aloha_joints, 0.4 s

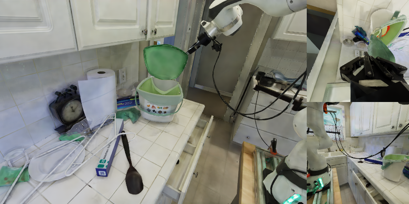R joints -54 10 15 -103 40 132 -73, 600 -375 381, 61 16 -78, -23 97 1, 1. Camera 313 559 586, 40 -77 -50, -86 -50 7
[-0.936, 0.174, 0.256, -1.797, 0.695, 2.296, -1.275, 0.01]

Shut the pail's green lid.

[-0.896, 0.097, 0.288, -1.912, 0.687, 2.387, -1.214, 0.00]
